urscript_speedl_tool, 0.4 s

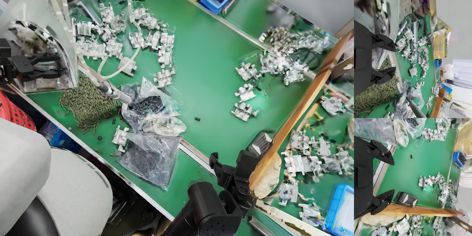R 198 785 7, 16 85 51, 95 -1 -30, 87. L -480 780 386, 65 61 45, 59 -3 -81, 55. Camera 915, 0 98 20, 100 0 0

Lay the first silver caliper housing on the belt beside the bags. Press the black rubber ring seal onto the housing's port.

speedl(in_tool([-0.093, -0.022, -0.026, 0.09, -0.36, -0.54]), a=5) # right
rq_move(18) # right
speedl(in_tool([-0.046, 0.154, -0.006, 0.36, -0.35, -0.84]), a=5) # left
rq_move(162) # left
